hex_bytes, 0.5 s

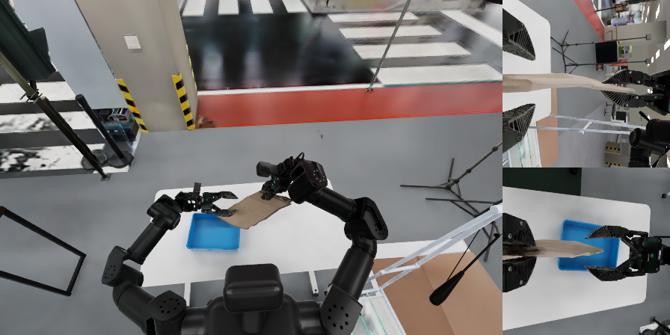R 47 846 514, -46 89 6, -6 -10 99, 10. L -68 929 515, 98 21 5, 5 0 -100, 59. Camera 1298, 0 78 62, 100 1 0

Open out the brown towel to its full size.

800800800800800800FFF8068028DC7FE806818742
